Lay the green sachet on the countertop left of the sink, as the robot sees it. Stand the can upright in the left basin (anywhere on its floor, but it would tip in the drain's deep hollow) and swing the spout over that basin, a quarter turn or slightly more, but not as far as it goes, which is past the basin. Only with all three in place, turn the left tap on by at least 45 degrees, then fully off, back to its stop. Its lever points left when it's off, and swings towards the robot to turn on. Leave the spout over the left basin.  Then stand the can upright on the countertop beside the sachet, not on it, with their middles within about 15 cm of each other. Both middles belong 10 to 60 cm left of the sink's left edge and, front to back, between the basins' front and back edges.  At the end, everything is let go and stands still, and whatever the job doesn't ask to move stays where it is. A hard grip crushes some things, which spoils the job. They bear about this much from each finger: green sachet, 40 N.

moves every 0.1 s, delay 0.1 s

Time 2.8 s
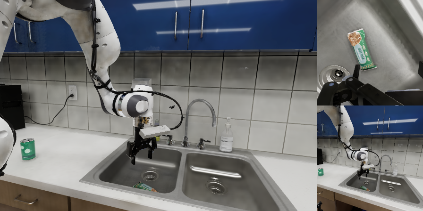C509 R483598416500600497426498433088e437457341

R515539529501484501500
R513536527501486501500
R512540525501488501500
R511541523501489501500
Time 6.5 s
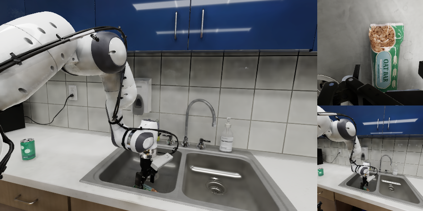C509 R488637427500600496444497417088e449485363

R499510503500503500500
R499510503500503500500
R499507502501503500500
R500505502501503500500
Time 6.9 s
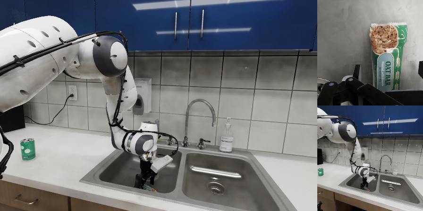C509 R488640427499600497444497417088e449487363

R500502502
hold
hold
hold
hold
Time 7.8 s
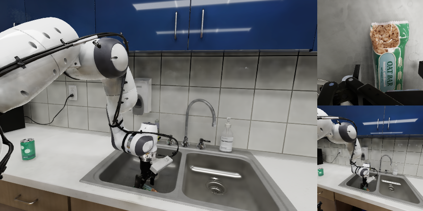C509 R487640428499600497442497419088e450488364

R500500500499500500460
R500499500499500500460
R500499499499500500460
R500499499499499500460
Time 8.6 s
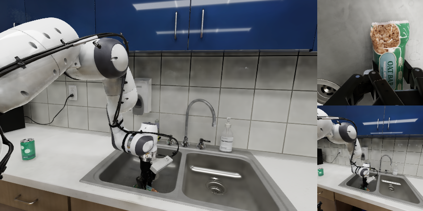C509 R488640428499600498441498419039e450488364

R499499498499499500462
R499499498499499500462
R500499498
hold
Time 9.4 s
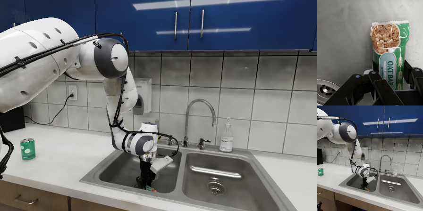C509 R488640428499600497442497419039e449487363

R500487499500502499490
R500476499500504499490
R500452499500509499490
R499432498501513499490
R496418497501515499490
R493412494501516500490
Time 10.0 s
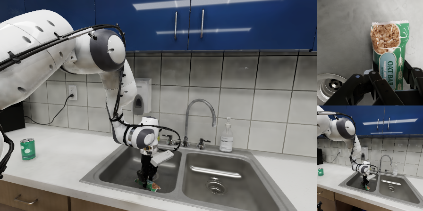C509 R489628430500600497436497423039e447480360

R485417493501516500490
R479425493501517500490
R469439494501517500490
R461449496501517500490
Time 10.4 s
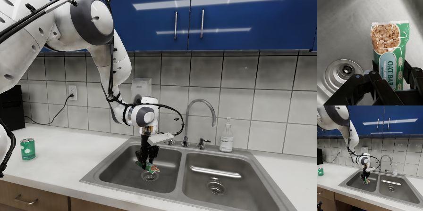C509 R486605430500600497425498433039e441467352

R455463497501516499490
R452472499501515499490
R458481498501512499490
R458487499501511499490
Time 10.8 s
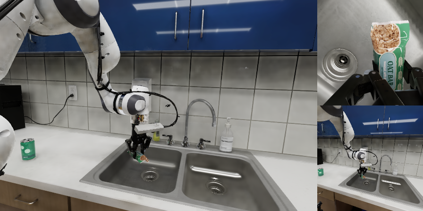C509 R472596432499600497417498444039e434460347

R458491499501511499490
R456493501501512499490
R467494500501509499490
R466495501502509499490
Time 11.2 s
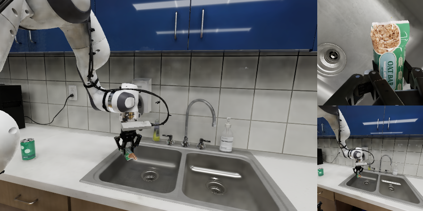C509 R459595433499600497413498451039e429458346

R465495502502509499490
R459495504502510499490
R466495504502509499490
R463495505503509499490
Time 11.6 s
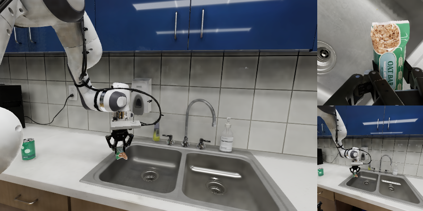C509 R449594434499600496409498458039e425457345

R461496505503509499490
R456496506503510499490
R464496505503508499490
R462496506503509499490
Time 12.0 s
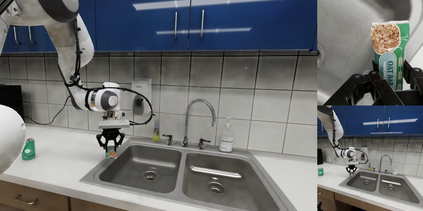C509 R437594435500600496407498464039e421457345

R462496506503510499490
R457496508503511499490
R465496507503508500490
R463496508503508500490
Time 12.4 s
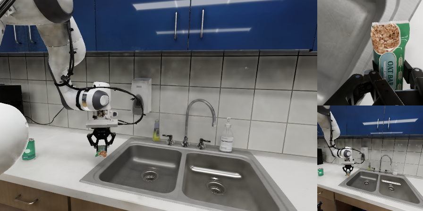C509 R425594436500600496404499472039e417457345

R462496510504509500490
R457496512504511500490
R464496512504509500490
R462497513503509500490
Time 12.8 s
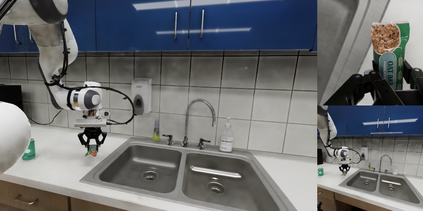C509 R413594437500600496402499479038e414457345

R461498514503509499490
R456499515503510499490
R464500514502508500490
R462502514502509500490
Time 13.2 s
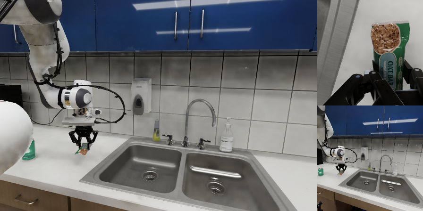C509 R402593439500600498401500486038e410458345

R462503515501510500490
R457503515501511500490
R464503513501508500490
R461504513501508500490
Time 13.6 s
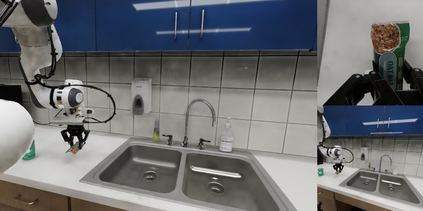C509 R391593441500600499400500493038e406459346

R460505514501509500490
R455505515500511500490
R454513515500510500490
R457519515500510500490
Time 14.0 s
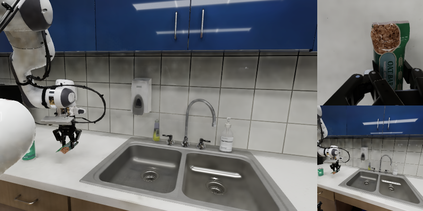C509 R379593442500600499400500501038e401462347

R465523513501508500490
R476526512500507500490
R484526511501505500490
R489524511501504501490
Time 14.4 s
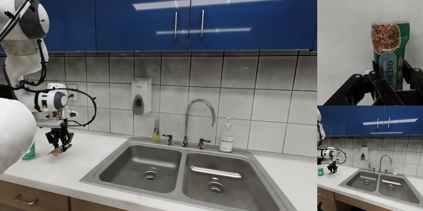C509 R371599443501600498400501506038e397466350

R491521511502503501490
R491517511502503501490
R491515511503503502490
R490513511503503502490
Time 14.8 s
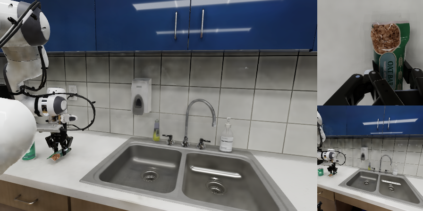C509 R370604443502600497400502506038e396469353

R490513510503503502490
R491513509503503502490
R491511509503503502490
R492508509502503502490
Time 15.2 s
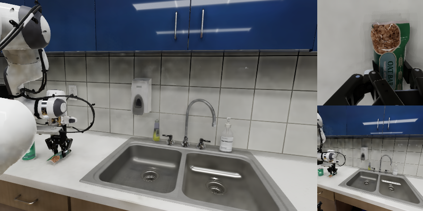C509 R370607444502600498400502507038e395471354

R492506509502503502490
R492504509502503502490
R493503508502503502490
R493503507502503502490
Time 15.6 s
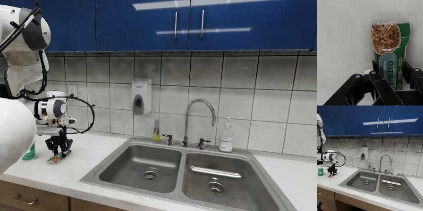C509 R369608444502600498400502507038e395472355

R494503506502502502490
R496503504
R498502502
hold
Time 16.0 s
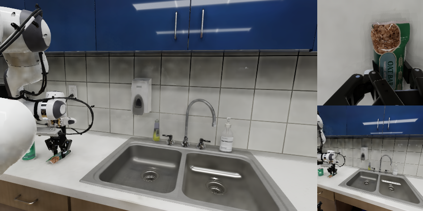C509 R368609446501600500400501509038e394472355

hold
hold
hold
R500499499500500500540
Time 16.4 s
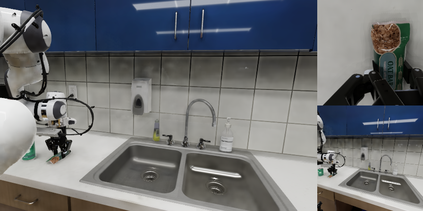C509 R368609446500600500400500510038e395473355

R500499499500499500540
R500499499500499500540
R500499499500499500540
R500499499500499500531
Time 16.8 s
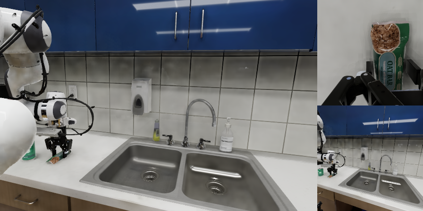C509 R367609446500600500400500510066e395473355

R500499499500500500522
R501499499500500500512
hold
hold
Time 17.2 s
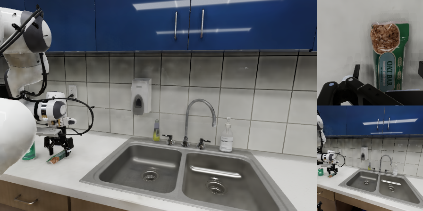C509 R367609446500600500400500510087e395473355

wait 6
R500489499
R500480499
R500461498
R501445496
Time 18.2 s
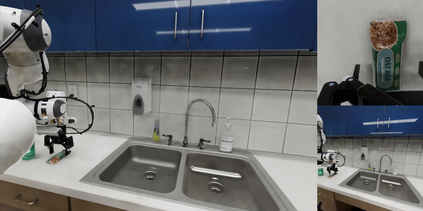C509 R367605448499600501400499510087e395470354

R498437493
R495435491
R488443489498499498500
R482452489498500497500
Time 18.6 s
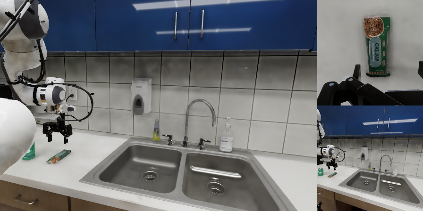C509 R364586448497600501400497509087e397464348

R472464489498500496500
R466472491498501496500
R473483494498501496500
R470489497499501496500
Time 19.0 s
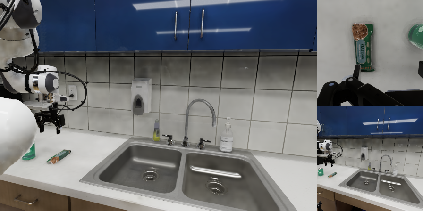C509 R354575444496600501400496508087e397460343

R467493498499502495500
R468496499499502495500
R462499500499502495500
R462503501499502495500
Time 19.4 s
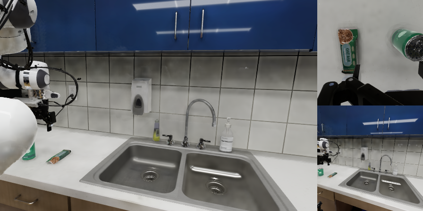C509 R344572442496600501400496508087e394460342

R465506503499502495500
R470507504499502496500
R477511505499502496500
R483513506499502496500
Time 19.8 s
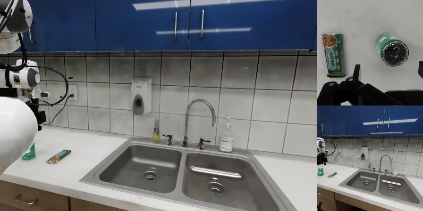C509 R334572441496600500400496508087e391462343

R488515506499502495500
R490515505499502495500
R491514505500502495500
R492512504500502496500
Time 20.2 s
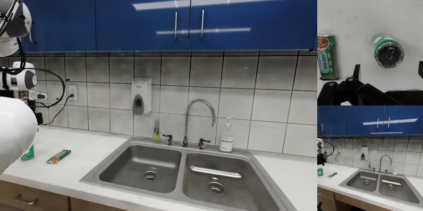C509 R331575441496600500400496508087e389465344

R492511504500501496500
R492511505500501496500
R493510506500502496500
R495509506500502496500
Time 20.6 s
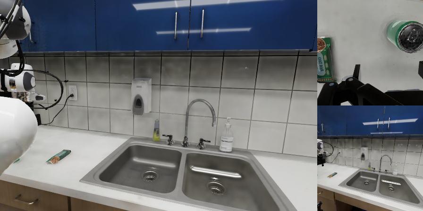C509 R329577441497600499400497508087e388466345

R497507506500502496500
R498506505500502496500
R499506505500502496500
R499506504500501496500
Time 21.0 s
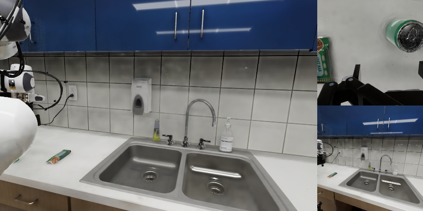C509 R329577441497600500400497508087e387467346

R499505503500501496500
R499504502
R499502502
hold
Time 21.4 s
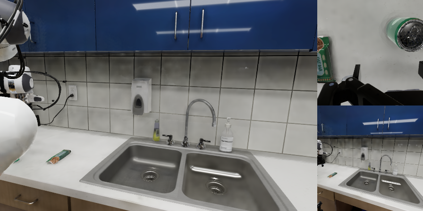C509 R328579442500600500400500509087e386468347

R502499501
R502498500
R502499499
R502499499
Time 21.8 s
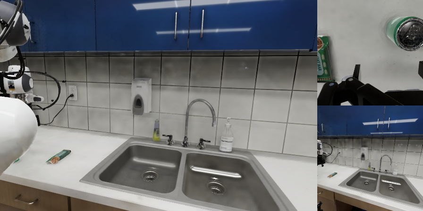C509 R328579442501600500400501510087e386469347

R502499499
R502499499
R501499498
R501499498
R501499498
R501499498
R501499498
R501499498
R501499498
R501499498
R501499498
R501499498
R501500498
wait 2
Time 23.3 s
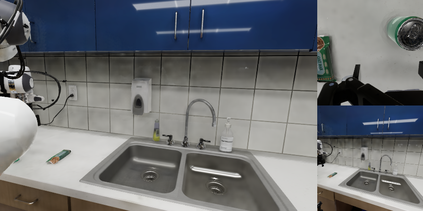C509 R328579442501600500400501510087e386469347

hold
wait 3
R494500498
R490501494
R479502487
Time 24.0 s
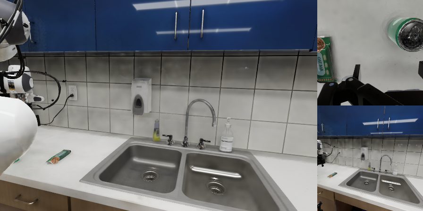C509 R328579441501600499400501509087e385468346

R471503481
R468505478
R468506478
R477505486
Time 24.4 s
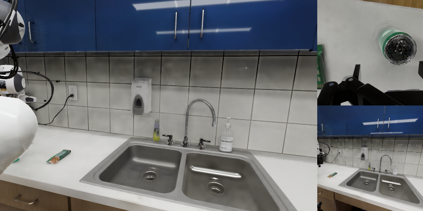C509 R320580435501600499400501507087e383468345

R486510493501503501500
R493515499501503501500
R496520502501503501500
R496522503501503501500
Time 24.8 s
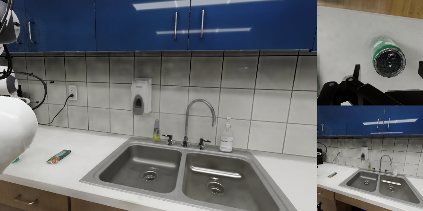C509 R317582432501600499400501507087e381469344

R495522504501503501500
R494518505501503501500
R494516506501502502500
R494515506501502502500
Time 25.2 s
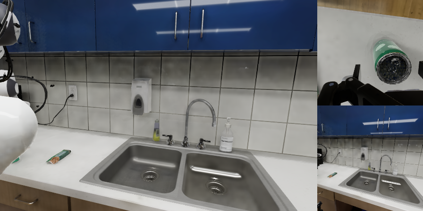C509 R318586431502600499400502507087e381470344

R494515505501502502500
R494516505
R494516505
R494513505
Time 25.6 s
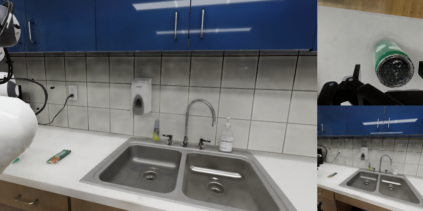C509 R318588431501600499400501507087e380470345

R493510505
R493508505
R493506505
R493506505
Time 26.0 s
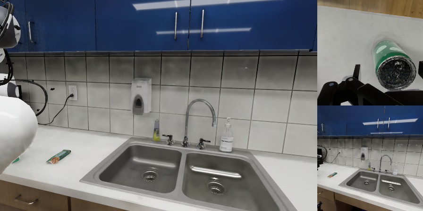C509 R318589432501600499400502507087e380471345

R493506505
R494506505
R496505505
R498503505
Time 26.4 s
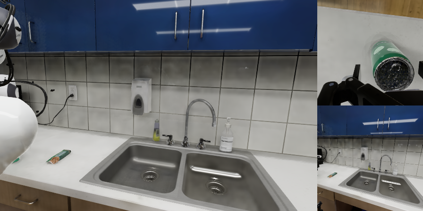C509 R316591432500600499400500508087e380472346

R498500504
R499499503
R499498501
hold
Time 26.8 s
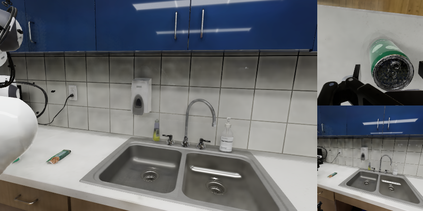C509 R316591433499600500400499509087e380472347

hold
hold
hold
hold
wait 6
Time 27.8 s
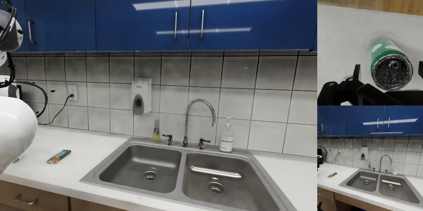C509 R316591433500600500400500509087e380473347

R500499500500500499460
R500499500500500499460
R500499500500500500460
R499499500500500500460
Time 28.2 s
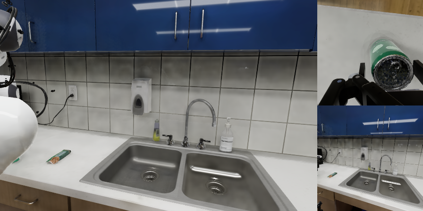C509 R316591433500600499400500509064e380473347

R499499500500500500460
R499500500500501500460
R499500500500501500460
R500489500500501500460
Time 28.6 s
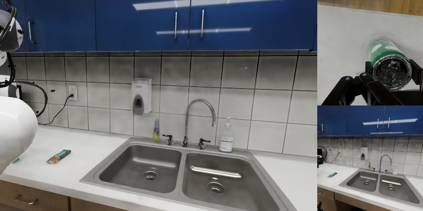C509 R316591433500600499400500509059e380472347

R500477500
R509463501500503500490
R518450500500504500490
R533454499501505501490
